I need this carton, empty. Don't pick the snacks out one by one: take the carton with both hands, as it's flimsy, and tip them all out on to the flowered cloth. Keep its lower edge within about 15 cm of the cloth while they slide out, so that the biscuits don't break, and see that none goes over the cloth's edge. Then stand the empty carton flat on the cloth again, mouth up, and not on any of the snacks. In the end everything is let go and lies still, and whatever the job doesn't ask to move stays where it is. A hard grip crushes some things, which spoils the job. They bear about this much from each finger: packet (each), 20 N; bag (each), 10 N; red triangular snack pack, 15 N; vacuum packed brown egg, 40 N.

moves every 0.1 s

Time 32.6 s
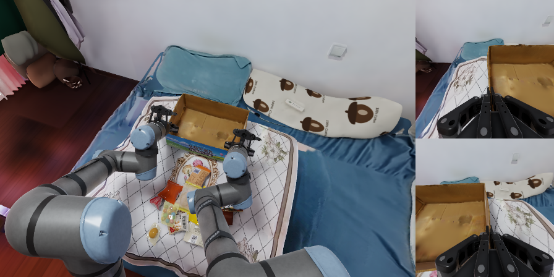C559 R536735381520574565594505466005 L455730407514573567596505474005

R502506502 L501506500
R502505501 L501506500
R502505501 L501506500
R502505501 L501505500
R502505501 L500505500
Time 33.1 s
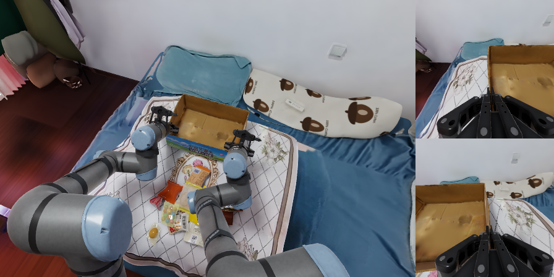C559 R536737382520574565594505466005 L455732407514573567596505474005

R502505501 L500505500
R502505501 L500506500
R502505501 L500506500
R502505501 L500506500
R502505501 L500506500
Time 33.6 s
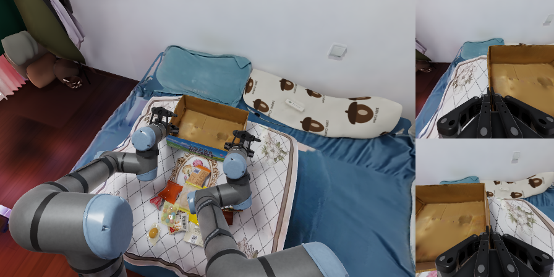C559 R536738382520574565594505466005 L455733407514573567596505474005

R502504501 L500505500
R502503501 L500504500
R502502501 L500503499
R502502501 L500502499
R502501500 L500502499
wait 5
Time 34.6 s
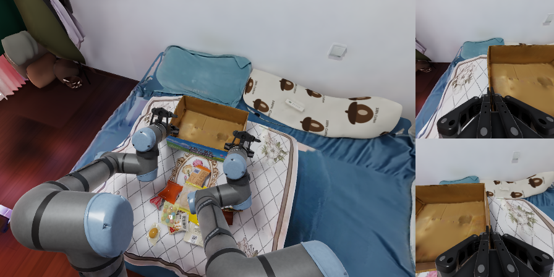C559 R536739382520574565594505466005 L455734407514573567596505474005

R501501500501500500532 L500501500500500500531
R501501500501500500532 L500501500500500500531
R501501500501500500532 L500502500500500500531
R501502500500500500532 L500502500500500500531
R499496498500500500528 L501496498500500500519
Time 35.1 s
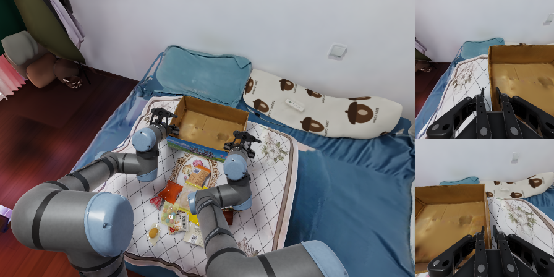C559 R537739382520573565594505466031 L455735407514573567596505474034

R498491496500500500512 L500490496
R497485493 L499484493
R496479492 L499479492
R496476492 L498476491
R496475491 L498476491
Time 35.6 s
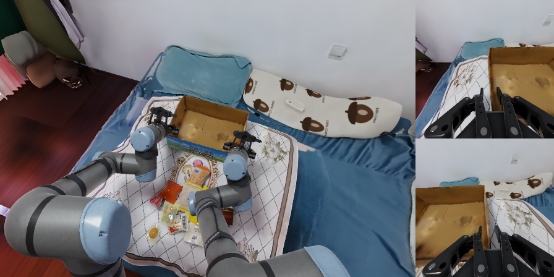C559 R536735380520573565594505465037 L455731405514573567597505474036

R496477492 L498477492
R496477492 L498477491
R496477492 L498477491
R496476491 L498476491
R496475491 L498476491
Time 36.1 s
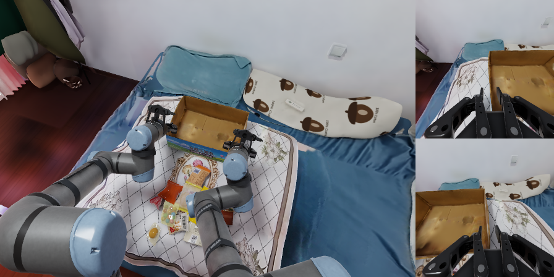C559 R535729378520573565594505465037 L454724403514573567597505474036

R496475491 L498476490
R496475490 L498476490
R496478492 L498479491
R497484494 L498484494
R497489496 L499489496
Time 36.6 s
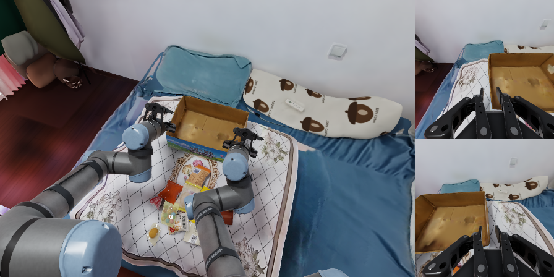C559 R535723375520573565594505465037 L453718400514573567597505474036

R498493498 L500493498
R498495499 L500496499
R498497499 L500497499
R498497500 L500498499
R499498500
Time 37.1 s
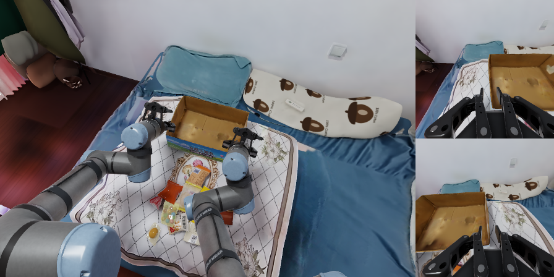C559 R534722375520573565594505466037 L453717400514573567597505474036

hold
hold
hold
hold
hold
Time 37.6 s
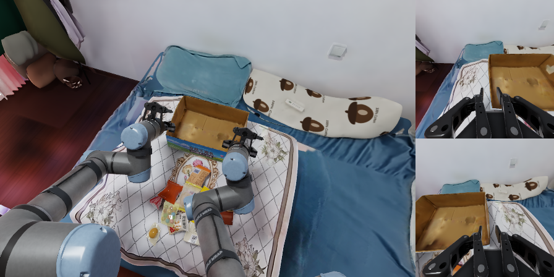C559 R534721375520573565594505466037 L453717400514573567596505474036

hold
hold
hold
hold
hold
